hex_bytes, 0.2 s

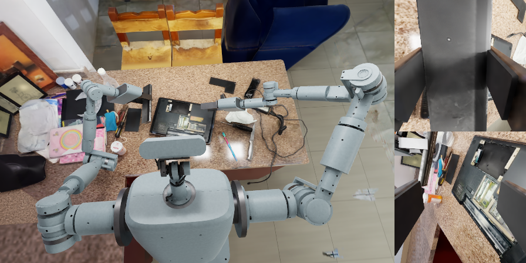R 46 970 473, -88 45 14, 47 84 27, 70. L -267 1002 533, 58 78 22, 80 -60 4, 51. Camera 1157, 0 94 34, 100 0 0

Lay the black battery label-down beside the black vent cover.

75D93E6EC6CE6976043317686857E3A8F7B295BE5A
